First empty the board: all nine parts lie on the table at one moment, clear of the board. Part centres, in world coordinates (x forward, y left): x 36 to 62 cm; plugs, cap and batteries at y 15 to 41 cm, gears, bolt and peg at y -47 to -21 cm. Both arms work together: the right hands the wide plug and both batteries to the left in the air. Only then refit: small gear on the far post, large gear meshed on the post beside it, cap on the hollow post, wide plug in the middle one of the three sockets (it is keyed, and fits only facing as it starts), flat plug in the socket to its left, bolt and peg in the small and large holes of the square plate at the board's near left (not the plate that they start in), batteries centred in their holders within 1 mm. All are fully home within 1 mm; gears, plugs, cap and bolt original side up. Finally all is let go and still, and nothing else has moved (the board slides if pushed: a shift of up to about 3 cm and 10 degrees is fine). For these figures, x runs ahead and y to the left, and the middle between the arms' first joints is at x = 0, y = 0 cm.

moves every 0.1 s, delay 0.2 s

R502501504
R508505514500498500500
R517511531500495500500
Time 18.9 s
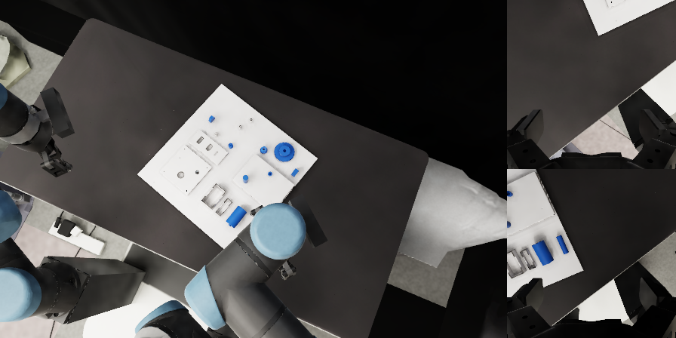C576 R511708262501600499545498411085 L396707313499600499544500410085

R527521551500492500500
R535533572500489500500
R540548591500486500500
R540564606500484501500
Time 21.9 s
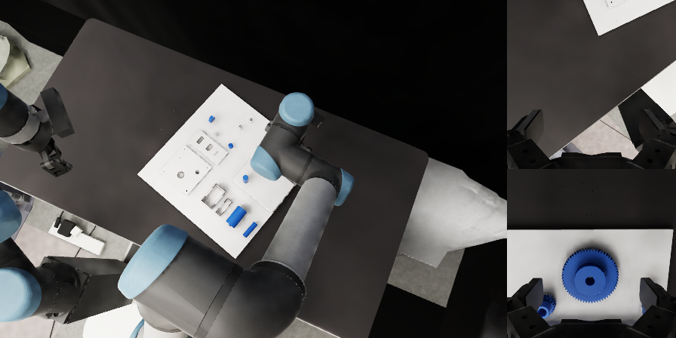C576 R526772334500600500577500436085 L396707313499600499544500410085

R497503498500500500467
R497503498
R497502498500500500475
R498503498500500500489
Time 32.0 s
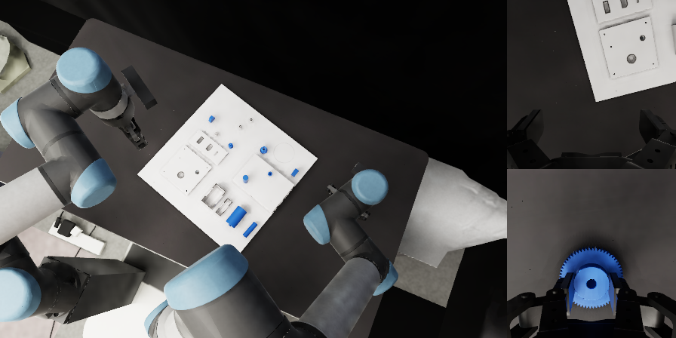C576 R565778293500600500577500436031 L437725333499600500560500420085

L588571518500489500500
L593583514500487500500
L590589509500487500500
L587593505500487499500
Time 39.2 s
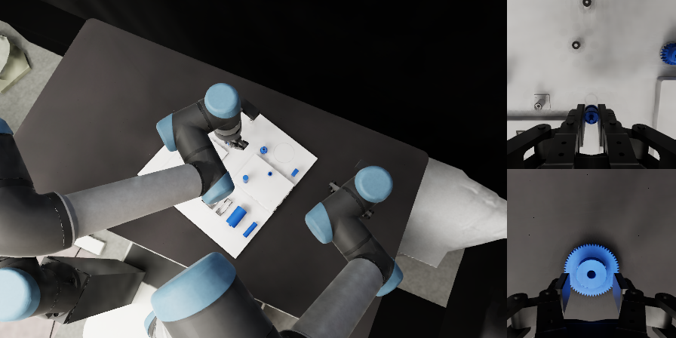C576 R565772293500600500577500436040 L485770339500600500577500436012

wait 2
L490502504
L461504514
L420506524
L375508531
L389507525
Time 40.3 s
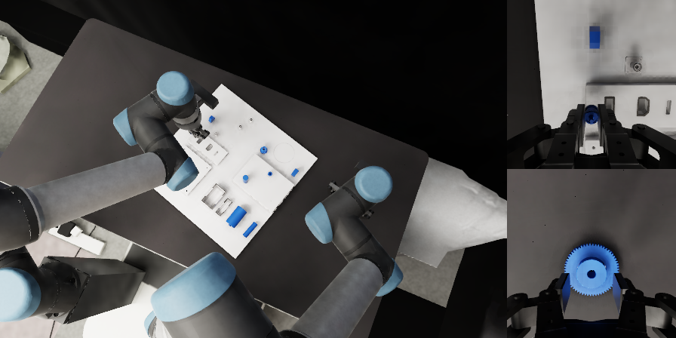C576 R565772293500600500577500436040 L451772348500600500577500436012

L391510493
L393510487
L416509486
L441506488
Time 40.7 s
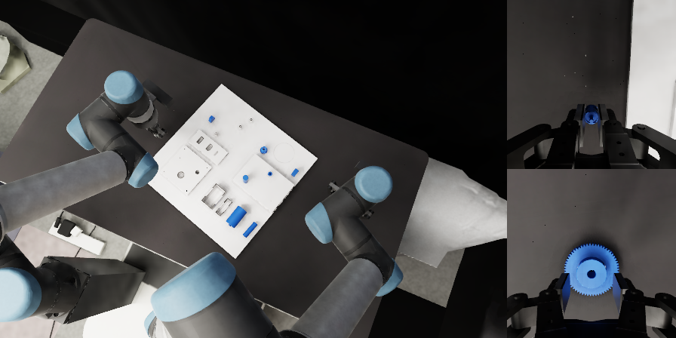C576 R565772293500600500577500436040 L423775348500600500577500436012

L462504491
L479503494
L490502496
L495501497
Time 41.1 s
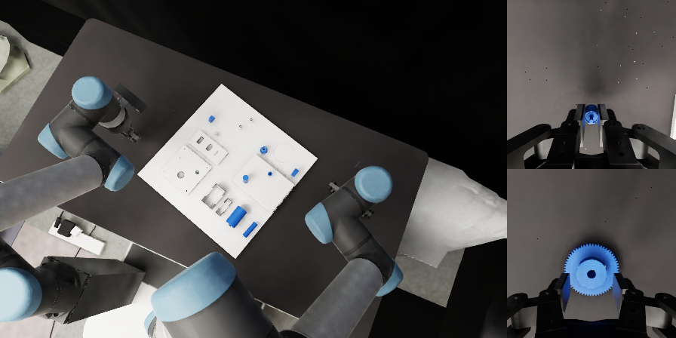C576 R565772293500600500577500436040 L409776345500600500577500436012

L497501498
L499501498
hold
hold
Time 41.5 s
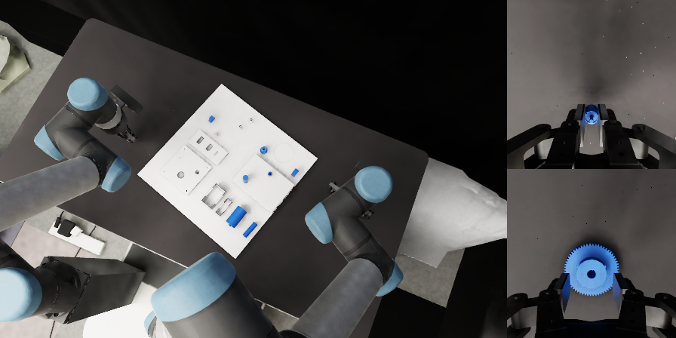C576 R565772293500600500577500436040 L408776345500600500577500436012

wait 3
L501503501
L501509501
L501512501
L500511500
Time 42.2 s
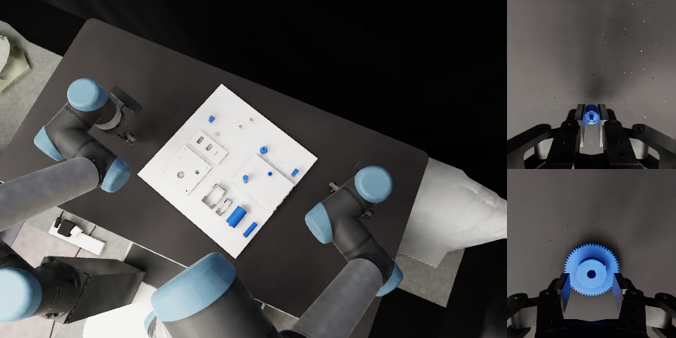C576 R565772293500600500577500436040 L408776345500600500577500436012

L500509499
L500506499
L500504499
L500503499
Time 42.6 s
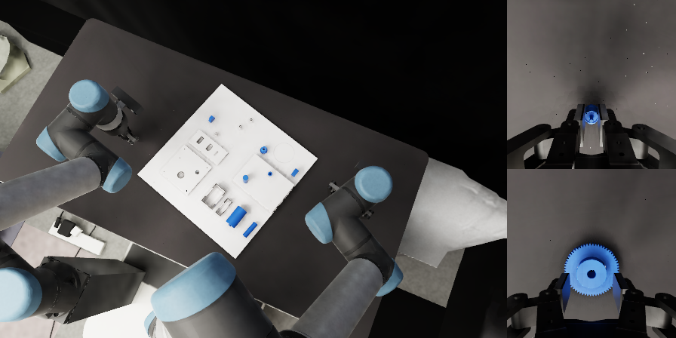C576 R565772293500600500577500436040 L408778345500600500577500436012

L500502499
L500502499
hold
R494500507
R479499526
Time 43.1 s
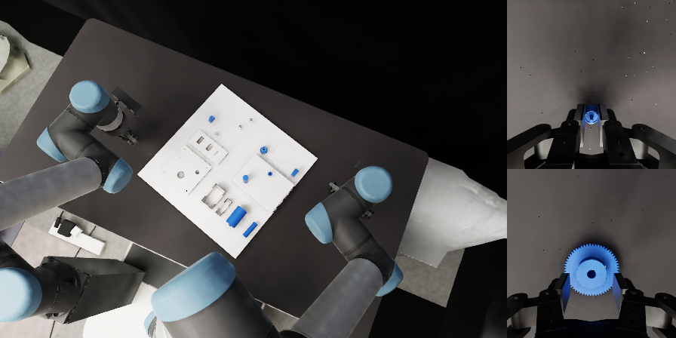C576 R565772293500600500577500436040 L408779345500600500577500436012

R455499553
R426499580
R397499600
R412499582
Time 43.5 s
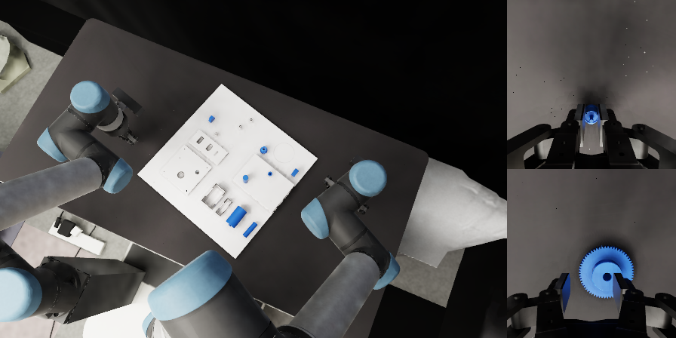C576 R558772300500600500577500436040 L408779345500600500577500436012

R396499584
R388499578
R410499560
R410500553
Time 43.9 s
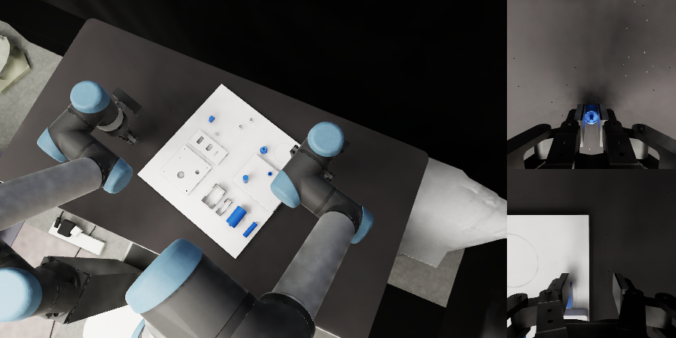C576 R535772322500600500577500436040 L408779345500600500577500436012

R427500540
R448500527
R467499517
R482499509
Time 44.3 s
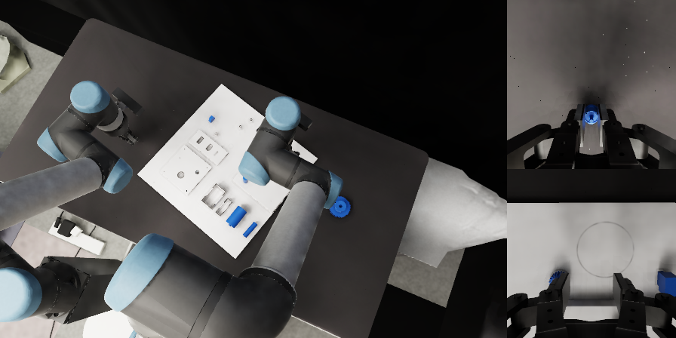C576 R515772334500600500577500436040 L408779345500600500577500436012

R491499505
R496499503
R498499502
hold
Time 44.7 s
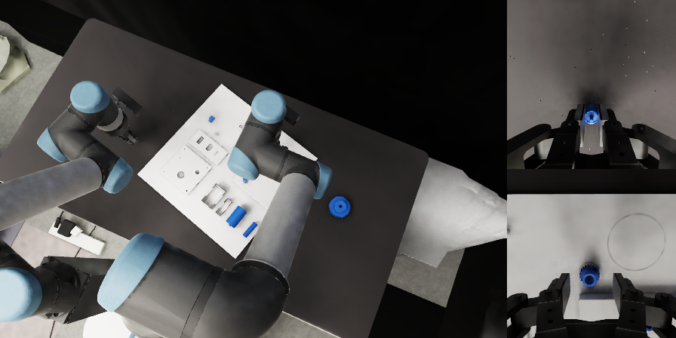C576 R510772336500600500577500436040 L408779345500600500577500436012

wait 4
R500505499
R500514498
R499518497
R499516497
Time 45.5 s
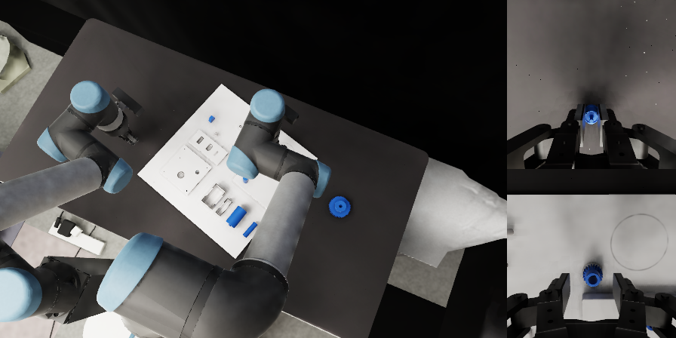C576 R510772336500600500577500436040 L408779345500600500577500436012

R499512497
R500508498
R500505498
R500503498
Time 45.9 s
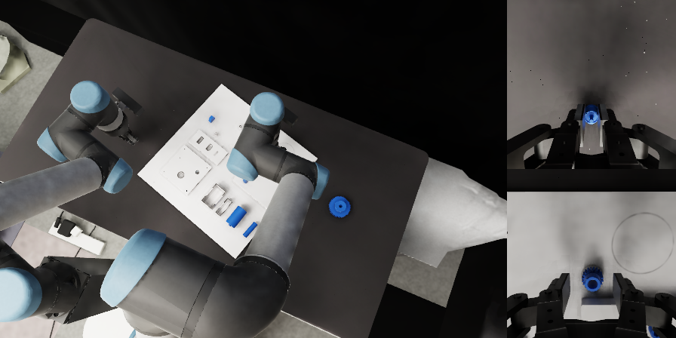C576 R510775336500600500577500436040 L408779345500600500577500436012

hold
hold
hold
hold
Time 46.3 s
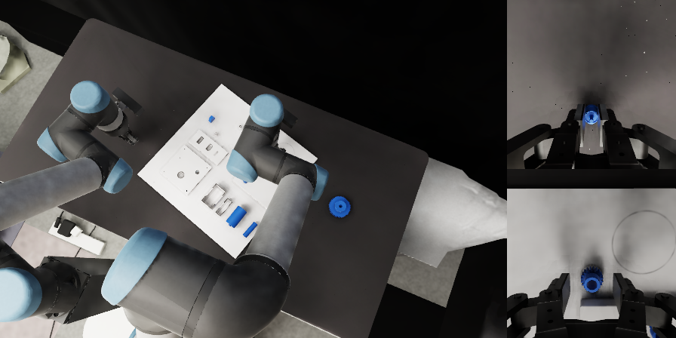C576 R509777335500600500577500436040 L408779345500600500577500436012

R501498501
R500498501
R500498501
R500498501
R500498501
R500498501
R500499501500500500461 L500500500500500500514
R500499501500500500461 L500499500500500500510
R500499501500500500461 L500499500500500500510
L500499501500500500510
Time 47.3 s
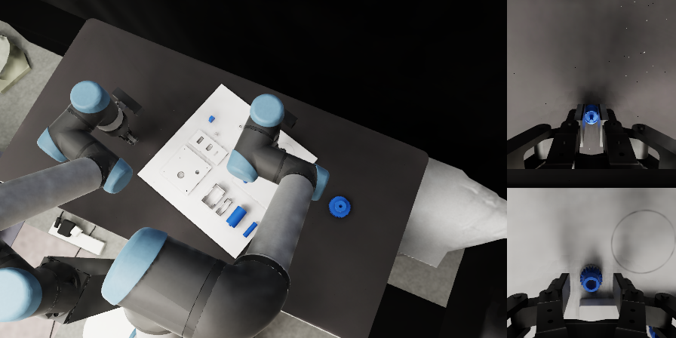C576 R510776335500600500577500436040 L408779345500600500577500436012

R500500500500500500468 L500500501500500500508
R500500500500500500483
R500495499500500500486 L500496501500500500508
R500489500500500500486 L500492500500500500508
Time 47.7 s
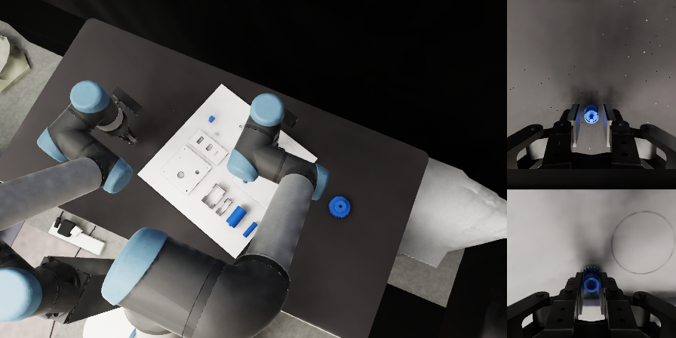C576 R510776336500600500577500436014 L408779345500600500577500436022

R500483500500500500486 L500489500500500500508
R500479500 L499486500500500500508
R500476500 L500485500
R500475500 L500484500
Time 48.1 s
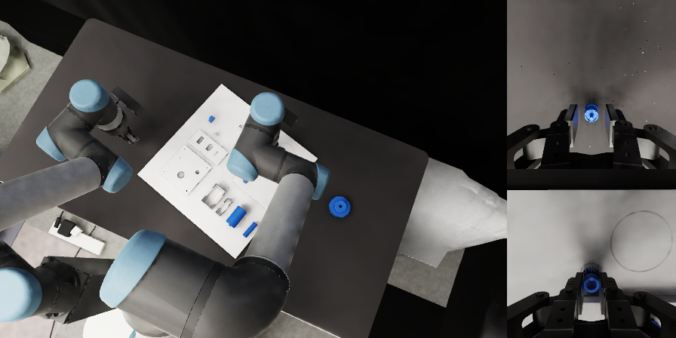C576 R510774335500600500577500436014 L408777345500600500577500436030

R500479500 L500486500
R500485500 L500490500
R500491500 L500493500
R500495500 L500496500
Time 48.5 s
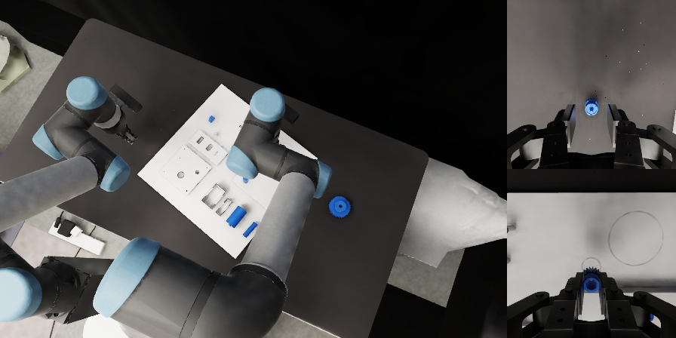C576 R510768335500600500577500436014 L408774345500600500577500436030

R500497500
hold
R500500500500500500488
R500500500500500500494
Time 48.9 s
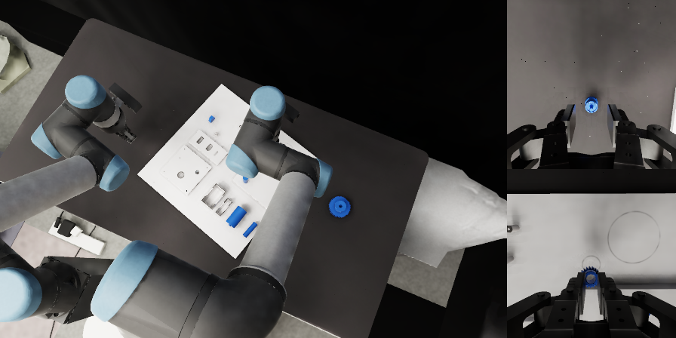C576 R510767335500600500577500436006 L408773345500600500577500436030

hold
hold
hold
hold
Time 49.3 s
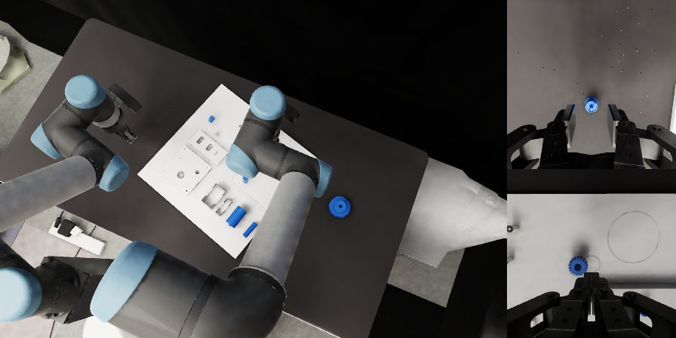C576 R510767335500600500577500436001 L408773345500600500577500436030

hold
R498502500505500496540
R497503500510500492540
R495505500515500487540
R494506500518500485540
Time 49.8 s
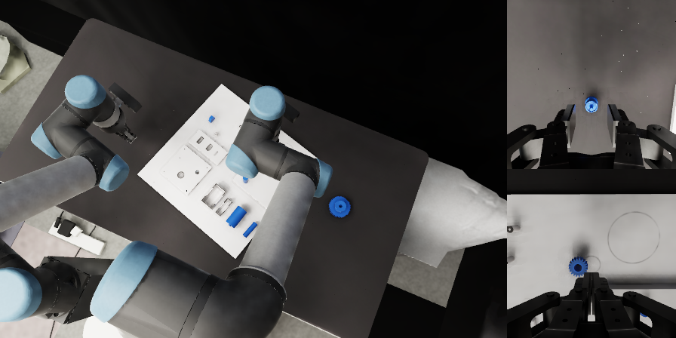C576 R510767336501600502577500436001 L408773345500600500577500436030

R495505500515500487533
R495505499515500488518
R495504499514500489500
R495504499513500489500
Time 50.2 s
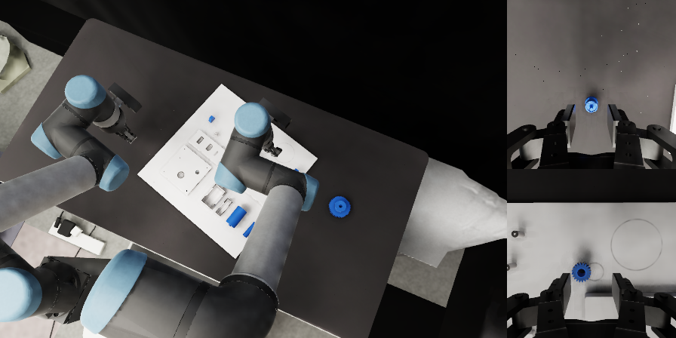C576 R509768336513598515577500436041 L408773345500600500577500436030

R495504499513500489500
R495504499512500490500
R496504498512500490500
R496505498511500491500
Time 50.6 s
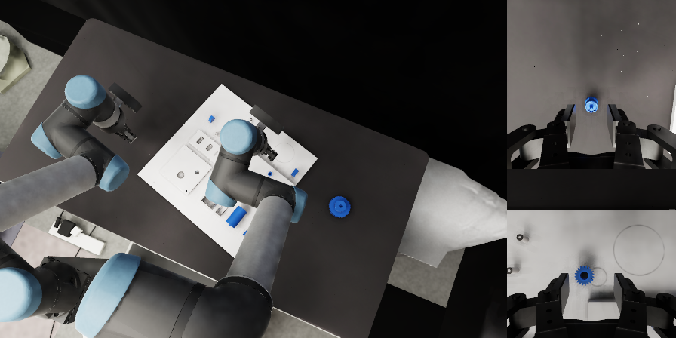C576 R508768336521594526577500436041 L408773345500600500577500436030

R496506498510500492500
R496506498509500493500
R496506498508500493500
R497506498507500493500
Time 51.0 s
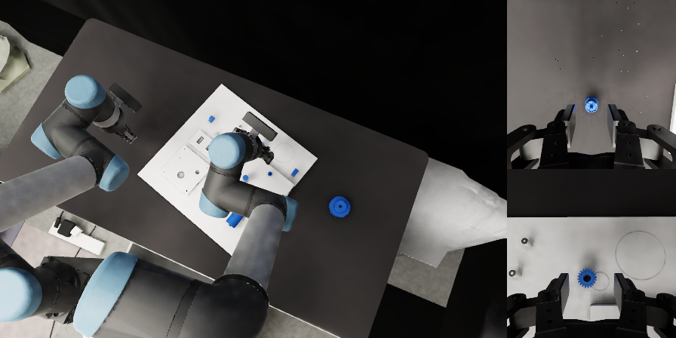C576 R507769336528589535577501436041 L408773345500600500577500436030

R497506498507500493500
R497506498506500495500
R497506498506500495500
R497506498506500495500
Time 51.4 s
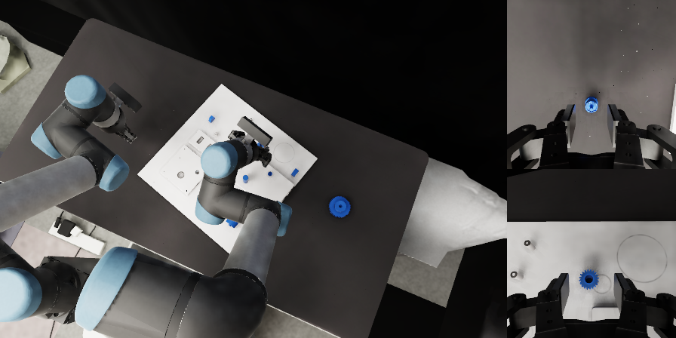C576 R506769336533585541577500436041 L408773345500600500577500436030

R497506498507500494500
R497506498507500493500
R497507497507500493500
R497506497506500495500
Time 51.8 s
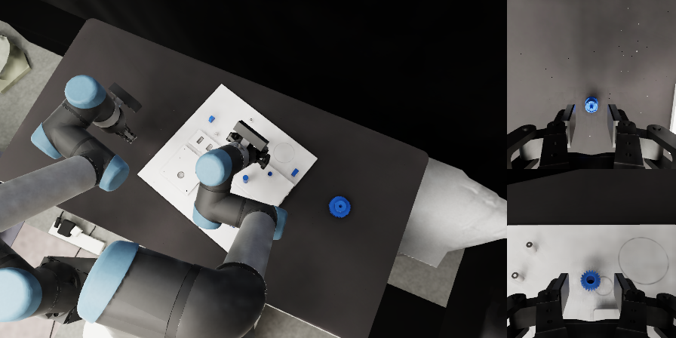C576 R506770337537581546577501436041 L408773345500600500577500436030

R497506497504500496500
R498505498
R498504498
R499504498
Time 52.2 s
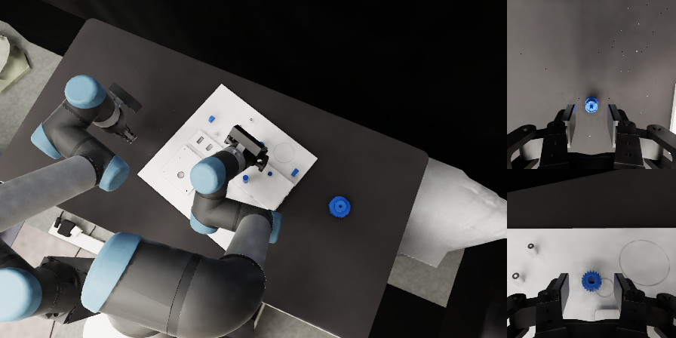C576 R505770336541577550577501436041 L408773345500600500577500436030

R499504498
R499504498
R500503498
R500502499
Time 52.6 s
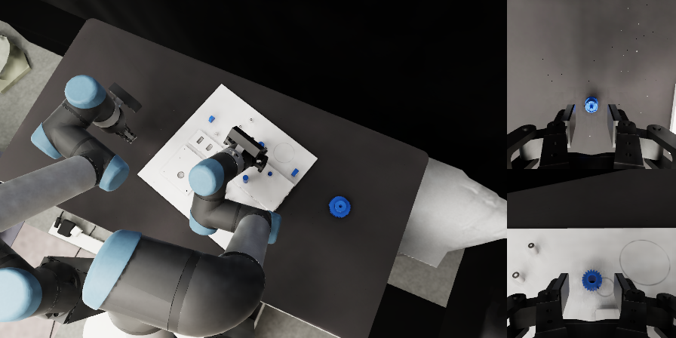C576 R505771336541576550577500436041 L408773345500600500577500436030

hold
hold
hold
hold
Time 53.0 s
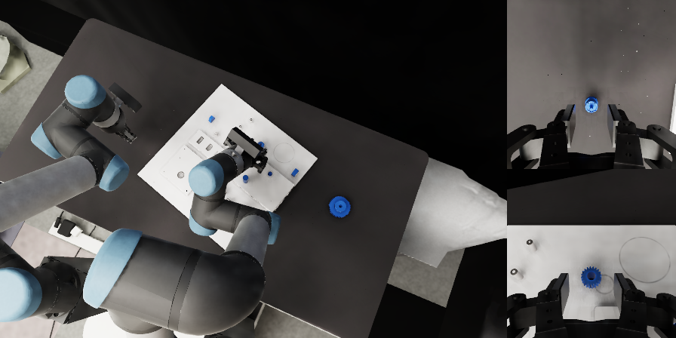C576 R505771336541576550577500436041 L408773345500600500577500436030

R501502501
R501504502
R502506502
R502507503
R503506503
R503506504
R503505504
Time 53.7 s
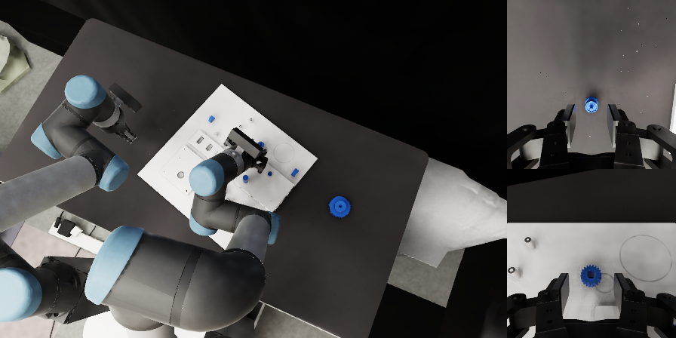C576 R505773336541577550577500436041 L408773345500600500577500436030

R503505504
R502504503
R502504503
R502503503
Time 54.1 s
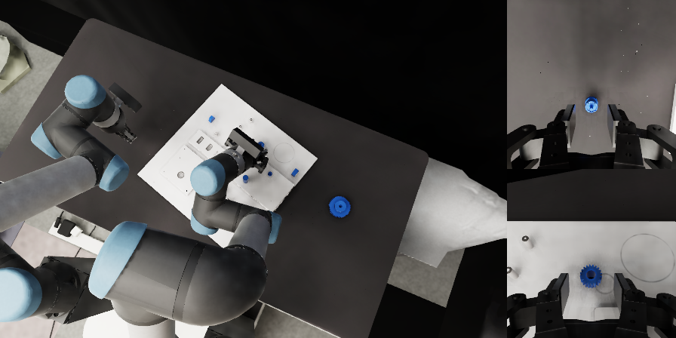C576 R506775336541577550577500436041 L408773345500600500577500436030

R502503503
R502503503
R502503503
R502503503
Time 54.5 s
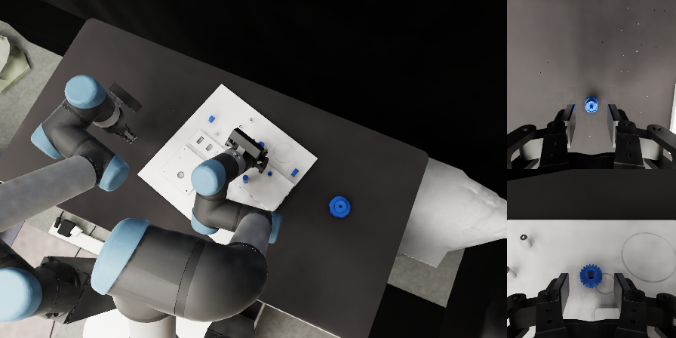C576 R506776337541577550577500436041 L408773345500600500577500436030

R502502503
R502502503
R502502503
R502502503
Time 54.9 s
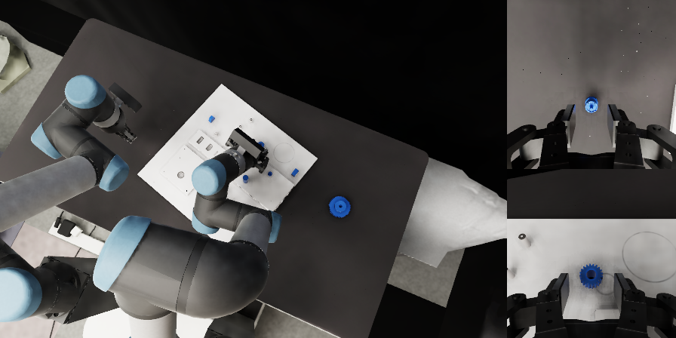C576 R506777337541577550577500436041 L408773345500600500577500436030

R502502503
R502501502
R502500502
R502500502
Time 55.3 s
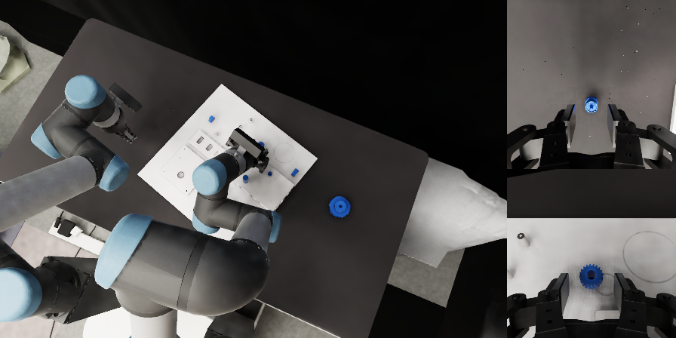C576 R506777337541577550577500436041 L408773345500600500577500436030

R502499502
R501499502
hold
hold
hold
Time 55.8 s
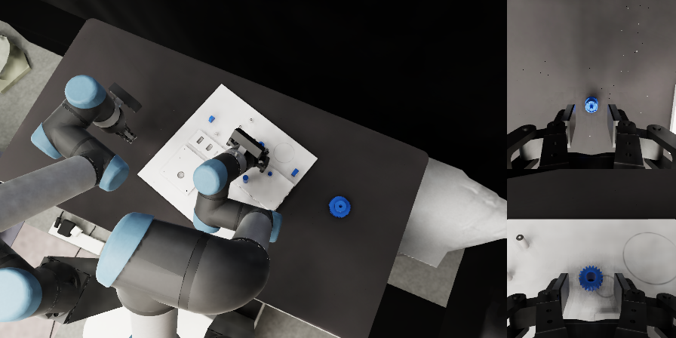C576 R507777338541576550577500436041 L408773345500600500577500436030

hold
hold
R500500499499500501460
R500500499500500501460
R500500499500500501460
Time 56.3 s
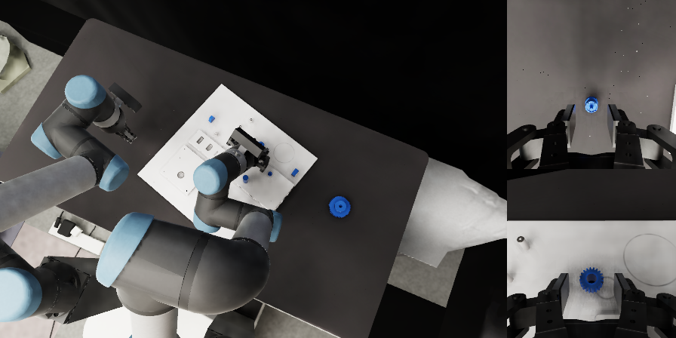C576 R507777338541576550577500436041 L408773345500600500577500436030

hold
R500499500500500500467
R500499500500500500481
R500493500500500500481
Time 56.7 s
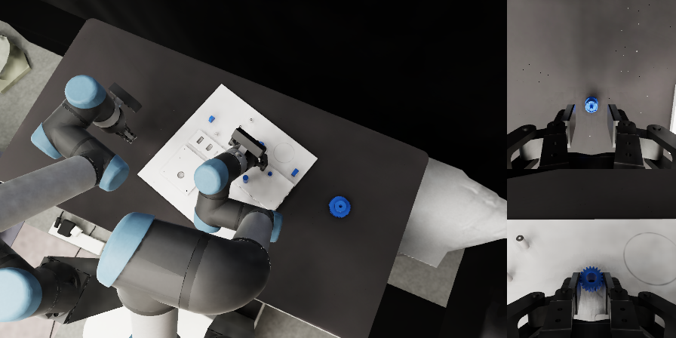C576 R507778338540577550577501436019 L408773345500600500577500436030

R500487500500500500481
R500482500
R500479500
R500479499
R500484499
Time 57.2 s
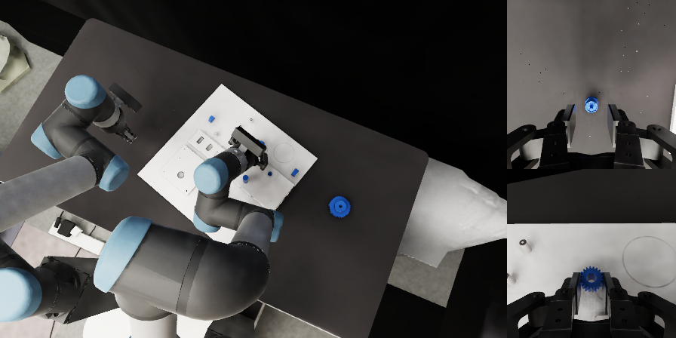C576 R507774338540577550577501436019 L408773345500600500577500436030

R500490499
R500494500
R500498500
hold
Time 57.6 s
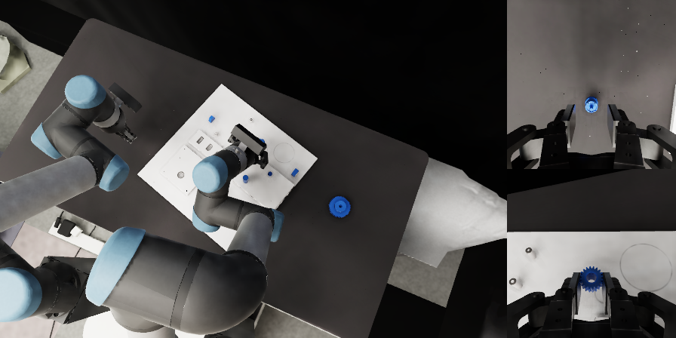C576 R507771338540577550577501436019 L408773345500600500577500436030

hold
hold
R504498496496500502490
R508496493492500505490
R512494489489500508490
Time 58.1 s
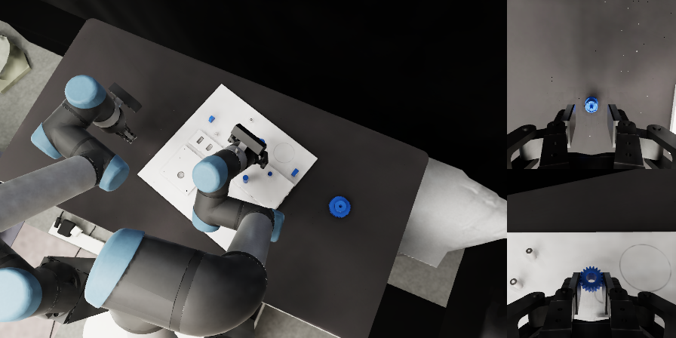C576 R507770338540577550577501436019 L408773345500600500577500436030

R511494490490500508490
R513494489489500509490
R514493488488499510490
R515493487487499511490
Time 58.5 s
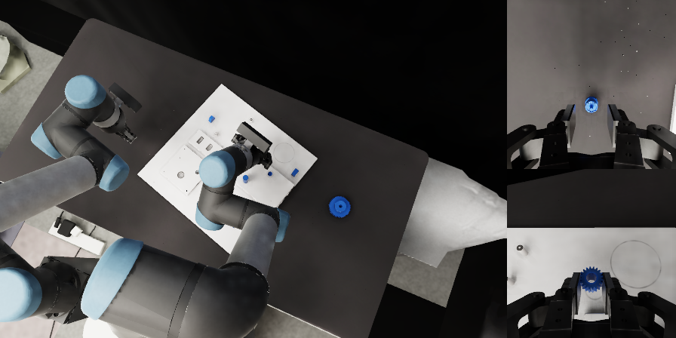C576 R509769335535583543577500436019 L408773345500600500577500436030

R513494489489499509490
R513494489488500509490
R514494488488500510490
R516494487486500511490
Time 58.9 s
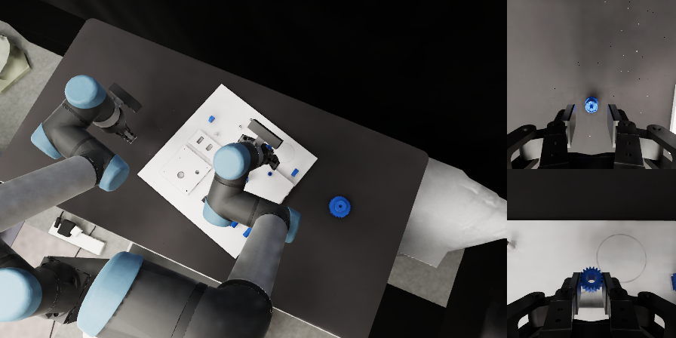C576 R512768332528590534577500437019 L408773345500600500577500436030

R517495486485500512490
R518495485485499513490
R518496485485499513490
R519496484485499513490
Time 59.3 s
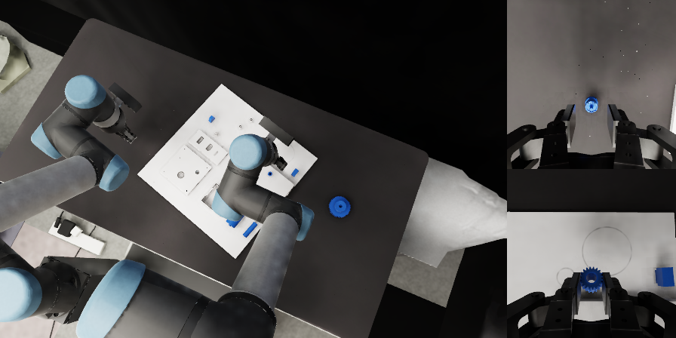C576 R516767329520595523577499437019 L408773345500600500577500436030

R519496484484499513490
R519496484484500513490
R519497485484500513490
R519498485484500513490
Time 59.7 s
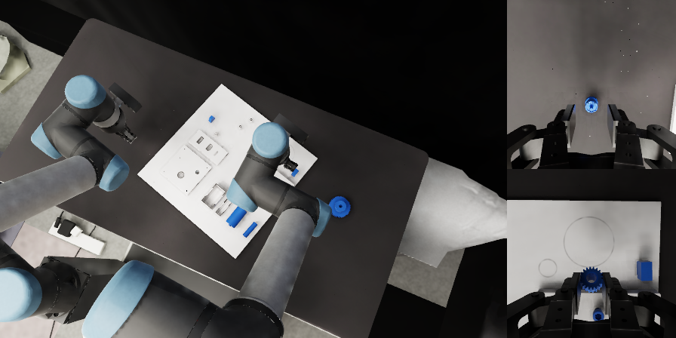C576 R521767325509599510578500437019 L408773345500600500577500436030

R518500485484499513490
R518501484484499513490
R518502484484499513490
R518502484484499513490
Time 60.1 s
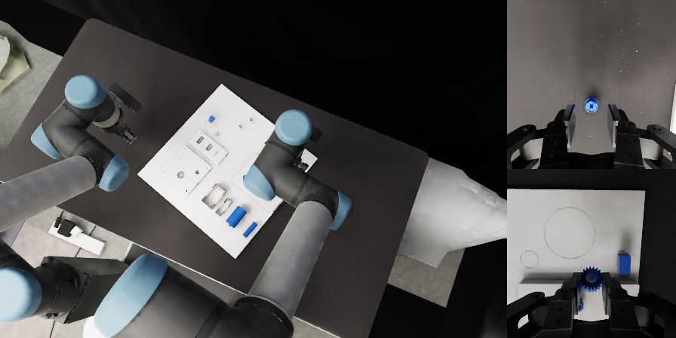C576 R525766321498600497578500437019 L408773345500600500577500436030

R519503484483500513490
R519503484483500513490
R519504484483500513490
R519505484484500513490
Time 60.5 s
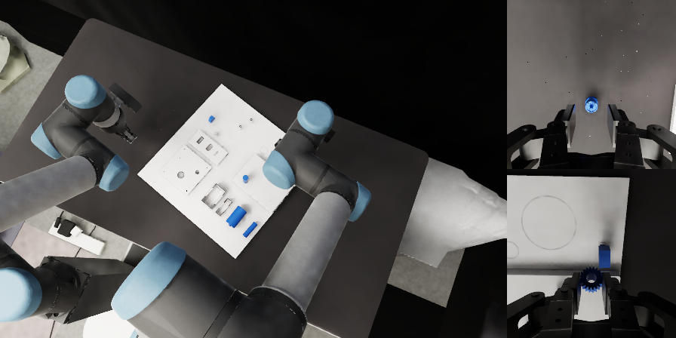C576 R529766317488598484578500438019 L408773345500600500577500436030

R519505484484499513490
R519506484484499513490
R514505488488499510490
R514507488488499510490
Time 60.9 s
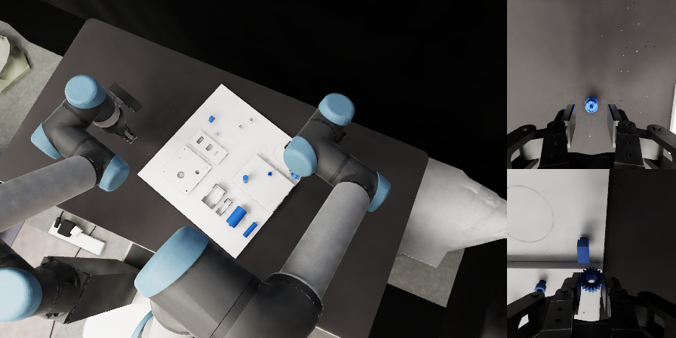C576 R534767313477593471578500438020 L408773345500600500577500436030

R514509488488500510490
R515511487487500510490
R513510489488500509490
R513511489489499509490
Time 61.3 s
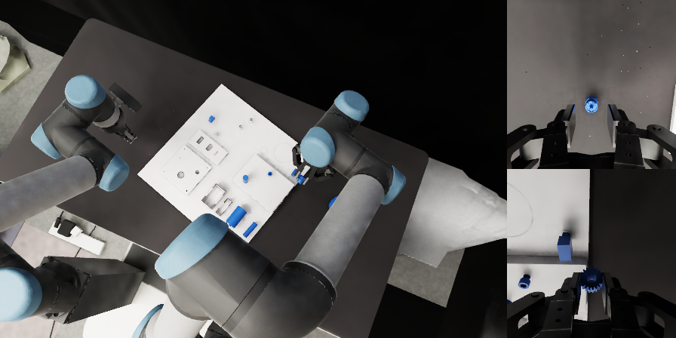C576 R537768310470587462579500438020 L408773345500600500577500436030

R512512490490499508490
R511512491490499508490
R510513491491500507490
R510512492491500507490
